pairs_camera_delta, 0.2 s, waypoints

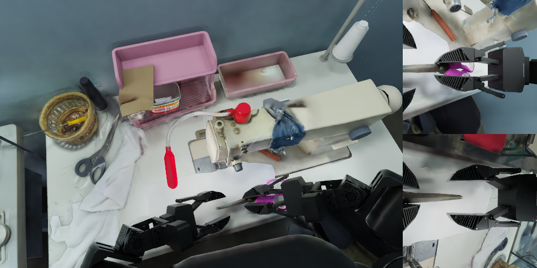R 125 174 645, -83 23 51, -22 -97 9, 18. L 55 188 637, 85 -14 50, 22 97 -9, 47. Camera 726, 0 -40 -91

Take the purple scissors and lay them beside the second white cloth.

R: position x=+0 y=+0 z=+0 grip=-18 | L: position x=+27 y=-6 z=+3 rotation rx=+0.1 ry=+0.7 rz=+0.2 grip=-9
